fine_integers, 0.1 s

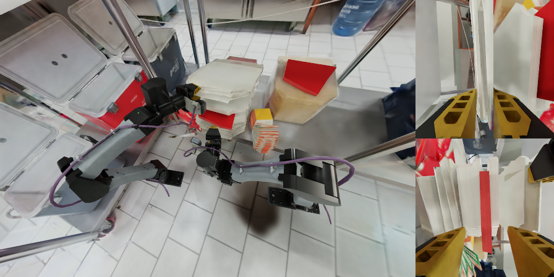R 205 62 206, 99 11 -4, 4 -3 100, 63. L 316 136 339, 80 -55 -25, -27 5 -96, 18. Camera -75 -23 711, 43 19 -88, 18 -98 -12
20531,6223,20622,12122,13033,12927,6319,31566,13588,33868,-10996,18451,-15086,1837

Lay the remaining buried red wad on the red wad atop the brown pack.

20483,5917,19719,11842,13322,12521,6366,31764,13452,34819,-10732,18089,-15400,0
